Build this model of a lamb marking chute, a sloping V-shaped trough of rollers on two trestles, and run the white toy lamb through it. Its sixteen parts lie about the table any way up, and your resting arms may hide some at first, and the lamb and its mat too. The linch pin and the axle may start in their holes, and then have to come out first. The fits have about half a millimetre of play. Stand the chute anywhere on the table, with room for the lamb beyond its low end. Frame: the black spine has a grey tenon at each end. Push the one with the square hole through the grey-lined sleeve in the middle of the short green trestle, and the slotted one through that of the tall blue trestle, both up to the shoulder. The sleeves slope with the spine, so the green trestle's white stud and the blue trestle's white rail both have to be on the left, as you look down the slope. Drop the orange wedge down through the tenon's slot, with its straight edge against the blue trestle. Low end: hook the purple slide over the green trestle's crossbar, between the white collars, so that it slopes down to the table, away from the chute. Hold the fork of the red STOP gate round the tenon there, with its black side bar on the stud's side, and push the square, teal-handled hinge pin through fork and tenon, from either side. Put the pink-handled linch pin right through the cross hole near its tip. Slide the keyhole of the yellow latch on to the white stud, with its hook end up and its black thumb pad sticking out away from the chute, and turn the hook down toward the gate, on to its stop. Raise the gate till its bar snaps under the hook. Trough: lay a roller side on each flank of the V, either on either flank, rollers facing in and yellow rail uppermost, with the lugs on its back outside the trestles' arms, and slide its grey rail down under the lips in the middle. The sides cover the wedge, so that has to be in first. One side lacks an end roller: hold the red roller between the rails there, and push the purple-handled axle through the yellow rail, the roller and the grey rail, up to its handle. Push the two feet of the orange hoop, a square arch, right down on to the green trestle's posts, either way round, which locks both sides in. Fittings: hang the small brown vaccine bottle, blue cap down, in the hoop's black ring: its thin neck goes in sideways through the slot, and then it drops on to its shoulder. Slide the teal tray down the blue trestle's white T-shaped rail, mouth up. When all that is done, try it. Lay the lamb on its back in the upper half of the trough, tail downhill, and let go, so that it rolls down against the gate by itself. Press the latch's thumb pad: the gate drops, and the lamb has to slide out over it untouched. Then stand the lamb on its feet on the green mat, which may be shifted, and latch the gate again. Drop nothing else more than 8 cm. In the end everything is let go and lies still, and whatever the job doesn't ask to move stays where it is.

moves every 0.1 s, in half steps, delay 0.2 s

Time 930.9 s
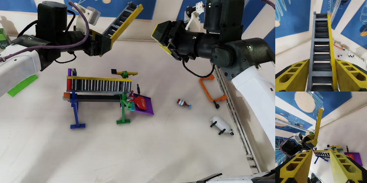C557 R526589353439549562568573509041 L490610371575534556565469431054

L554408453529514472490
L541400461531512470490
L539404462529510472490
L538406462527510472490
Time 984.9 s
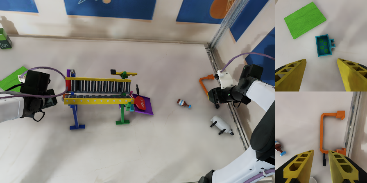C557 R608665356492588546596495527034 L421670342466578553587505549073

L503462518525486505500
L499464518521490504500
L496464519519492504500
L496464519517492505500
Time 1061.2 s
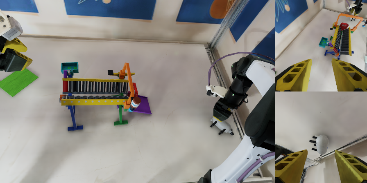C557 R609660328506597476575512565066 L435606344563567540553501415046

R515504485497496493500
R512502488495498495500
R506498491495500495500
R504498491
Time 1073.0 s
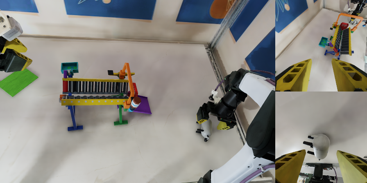C557 R595662320489596475599507484075 L435606344563567539553500415046

R492456489490442492500
R494460491492440491500
R494466491492440491500
R494468491492440491500
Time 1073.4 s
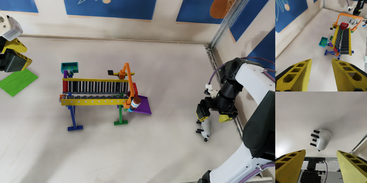C557 R593657321500596471600503507075 L435606344563567539553500415046

R495470493492442489500
R495472495492442489500
R495476495492442489500
R495478497492442489500
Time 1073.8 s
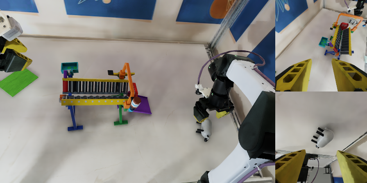C557 R590655322513594469594499534075 L435606344563567539553500415046

R495482497494442489500
R495486497491440487500
R495492497491442487500
R495498495489442488500
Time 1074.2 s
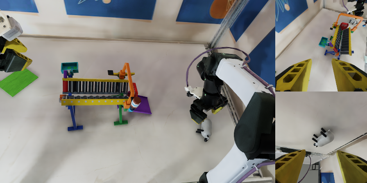C557 R587654323526592471581496559075 L435606344563567539553500415046

R497506494489444488500
R496510501491444487500
R497514507493444487500
R496516509493442487500
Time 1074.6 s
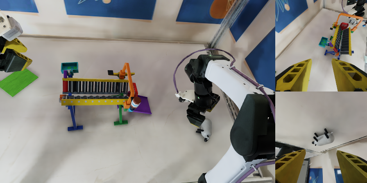C557 R584655322540588474559497580075 L435606344563567539553500415046

R496518511496444489500
R496518511496448489500
R498512511498460492500
R503510507499470494500
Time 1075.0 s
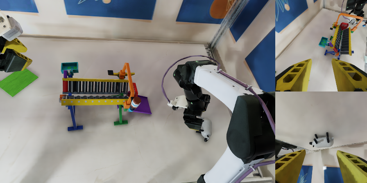C557 R582658323550585481538499593075 L435606344563567539553500415046

R506510501499478496500
R507512497499482496500
R507514493499482496500
R505512495499484496500
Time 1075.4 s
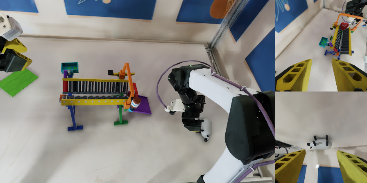C557 R582660323553583483530500595075 L435606344563567539553500415046

R506508497500486498500
R506502501502490500500
R506500501502492500500
R506500499502492500500
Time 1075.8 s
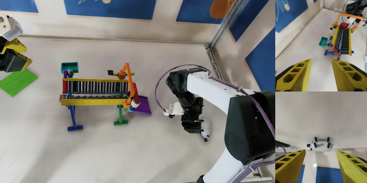C557 R582662322554583484526501597075 L435606344563567539553500415046

R506498499502492500500
R506498499502494500500
R506498501
R504500501
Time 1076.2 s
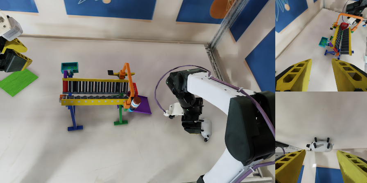C557 R582662322554583485524501597075 L435606344563567539553500415046

hold
hold
hold
hold
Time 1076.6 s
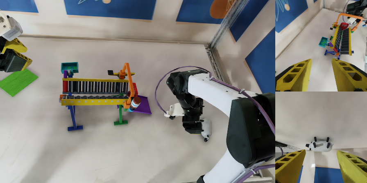C557 R582662322555583487522501597075 L435606344563567539553500415046

R507510503504500499500
R514520508506500501500
R519528504
R523528504
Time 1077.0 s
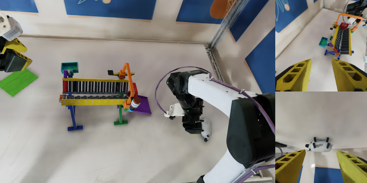C557 R583664322555583488522500598075 L435606344563567539553500415046

R515518505
R511516506
R509514506502500502500
R509512502
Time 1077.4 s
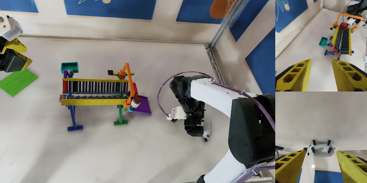C557 R586667321555583489522499598075 L435606344563567539553500415046

R508512500
R510514498
R509514496498502498500
R511514496
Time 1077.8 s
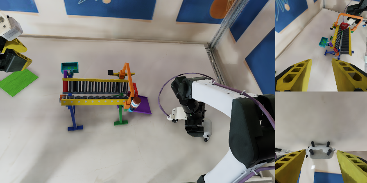C557 R587668321554583489522499598075 L435606344563567539553500415046

R510514498
R509512496
R506510499
R502508500
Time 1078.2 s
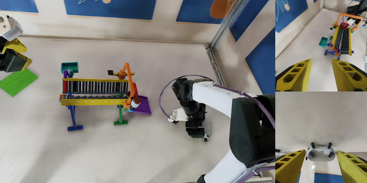C557 R588669320555583489522499598075 L435606344563567539553500415046

R502508498
R504506497
R504506497
R504506497
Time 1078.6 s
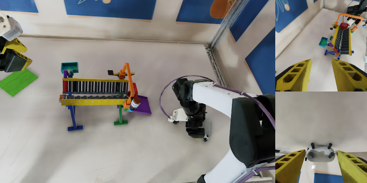C557 R588670321555583489522498597075 L435606344563567539553500415046

R502506498
R500506498
R500506498
R500506498
R500506498
R500504498
hold
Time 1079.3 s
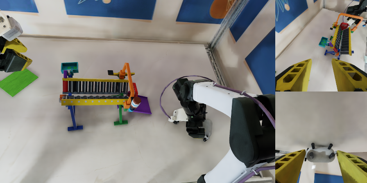C557 R589670321555583488523499597075 L435606344563567539553500415046

hold
R500500500498500500472
R500500498498500500472
R500500500498500500485
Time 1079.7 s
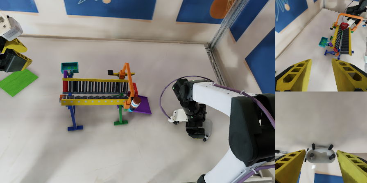C557 R589670320555583488523499597063 L435606344563567539553500415046

hold
hold
hold
R500498500500500500506
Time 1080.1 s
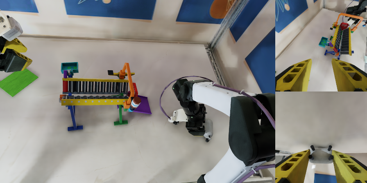C557 R589670320555583488523500597052 L435606344563567539553500415046

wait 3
R497480494498502500500
R496460489
R488428500505502503500
R480400514517504505500
R470370534532506508500
R464354544541508510500
R458352547545508512500
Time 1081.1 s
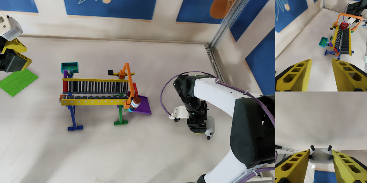C557 R587661324553584491523496597052 L435606344563567539553500415046

R458356545545508514500
R457356543547508513500
R458354545549508513500
R456352547552510514500
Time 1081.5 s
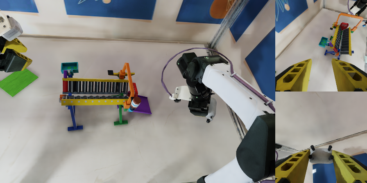C557 R581641334548587509526477594052 L435606344563567539553500415046

R456352547552510516500
R454352546555514520500
R448358547553514522500
R437374543552518525500
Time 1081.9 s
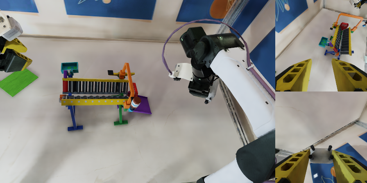C557 R575620344542586529530456585052 L435606344563567539553500415046

R430390540550520529500
R422406529549522533500
R421410523550524535500
R418418516548526540500
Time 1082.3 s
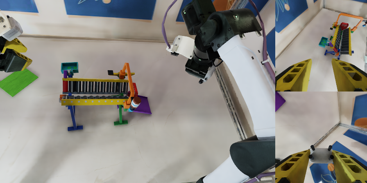C557 R564603350534582546540443572052 L435606344563567539553500415046

R415424512547526542500
R439442510537524534500
R436448506537524536500
R431450503538526539500
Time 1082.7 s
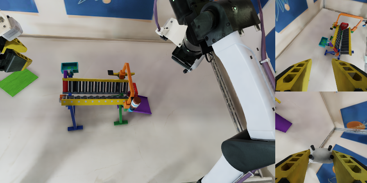C557 R551595351525579556554440559052 L435606344563567539553500415046

R436452504536522538500
R427450502539522541500
R421450503540526547500
R423452505539522545500
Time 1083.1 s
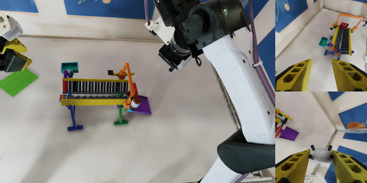C557 R542594349520578560564443551052 L435606344563567539553500415046

R415454502540522549500
R414458500540524551500
R416458498538524552500
R413454494539524556500
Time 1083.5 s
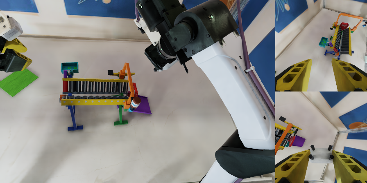C557 R530594346514575565574449543052 L435606344563567539553500415046

R415448494540524559500
R419450493540524558500
R415448490540522559500
R412442488541524563500
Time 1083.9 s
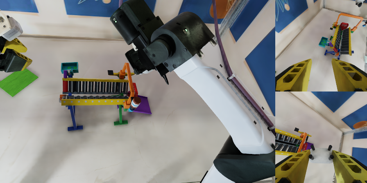C557 R517597342507572569583458535052 L435606344563567539553500415046

R417440490539522564500
R415442490537522566500
R413448490536522568500
R417448492535522565500
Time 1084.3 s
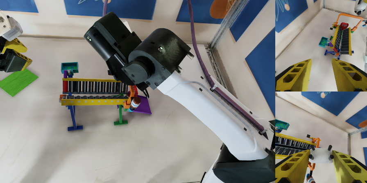C557 R505598338500566575591469528052 L435606344563567539553500415046

R413456490533518565500
R411462493531518565500
R405476492527516566500
R424466496525514558500
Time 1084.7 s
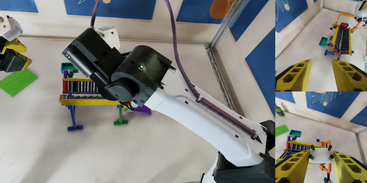C557 R493600334492560580596483522052 L435606344563567539553500415046

R429480500523512555500
R431498501520510553500
R443492503517510546500
R448474504517508548500
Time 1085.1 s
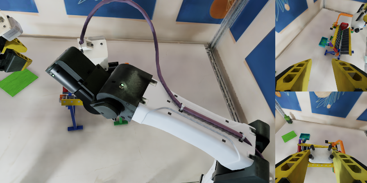C557 R484605332487555583598496519052 L435606344563567539553500415046

R451454508518506552500
R454480507517506548500
R458498502514506542500
R461498499514506540500
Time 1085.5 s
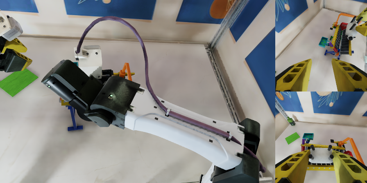C557 R480611333483552584598503518052 L435606344563567539553500415046

R461486499514504540500
R464476501513504538500
R468474502513504536500
R470472502513504534500
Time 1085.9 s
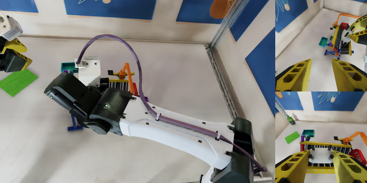C557 R478619332482552584598505518052 L435606344563567539553500415046

R471474499512504530500
R471474499512504528500
R471474499512504528500
R473478499511504526500
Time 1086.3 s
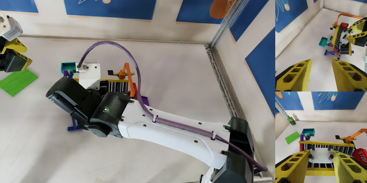C557 R477621333481551584598507518052 L435606344563567539553500415046

R475480499511504526500
R475474499511506526500
R476468501511506526500
R476464501511506526500
